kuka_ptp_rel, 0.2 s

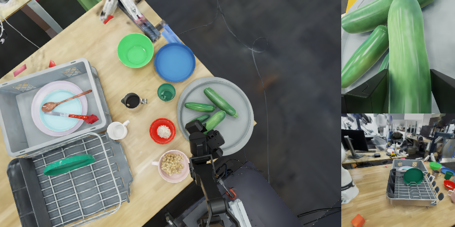R joints -31 101 32 21 23 59, 274 -243 59, 31 -64 -70, -91 0 -41, 39. Camera 331 -94 1054, 9 -8 -99, -65 -76 0

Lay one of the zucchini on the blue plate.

PTP_REL {A1 -0.04, A2 -7.09, A3 2.51, A4 -9.61, A5 -0.03, A6 -0.03}
GRIP(34.4)
